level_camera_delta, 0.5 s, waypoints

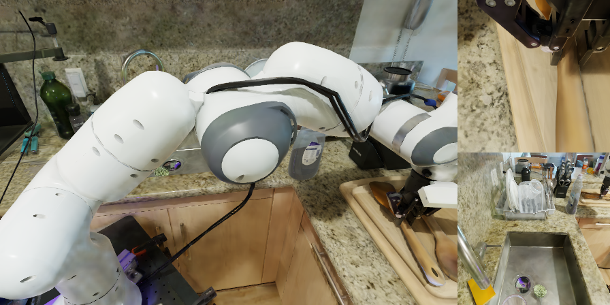R 465 521 441, 2 100 0, 99 -2 -10, 24. Camera 739, 0 57 82, 100 0 0

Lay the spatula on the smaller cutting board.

R503512506500499502476
